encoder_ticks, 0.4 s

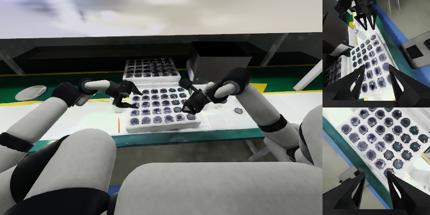R joints -14 39 -18 -147 39 89 -11, 445 -62 175, 34 43 -84, 79 -62 0, 52. L joints 15 72 28 -135 26 -10 -73, 435 162 228, 12 -77 -63, -85 25 -46, 61. Torso joints 594. Base. Camera 64 61 568, 69 0 -72, -1 -100 0
1892,2493,1843,377,2487,3065,1927,52,2222,2871,2365,514,2346,1930,1217,61,594,0,0,2048

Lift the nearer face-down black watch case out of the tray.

1893,2493,1843,377,2487,3065,1927,52,2222,2871,2365,514,2346,1930,1217,60,594,21,2,2045
